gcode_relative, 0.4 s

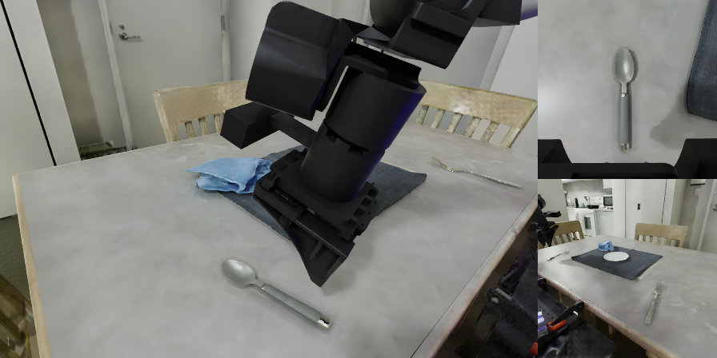R 324 317 90, 30 7 -95, 28 -96 2, 38. Camera 197 522 314, 66 -59 -47, -65 -76 5

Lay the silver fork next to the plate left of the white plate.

G91 G1 X0.5 Y-0.3 Z-0.4 A-0.1 B0.0 C-0.1 S37.7
